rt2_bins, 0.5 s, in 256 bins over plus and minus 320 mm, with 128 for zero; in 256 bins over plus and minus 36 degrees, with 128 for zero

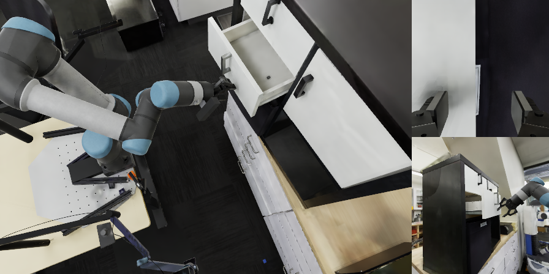R 518 -63 392, 78 7 -62, -61 -6 -79, 50. Camera 275 -468 1231, 12 31 -94, 93 -38 -1

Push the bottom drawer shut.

0 139 130 126 128 128 128 70
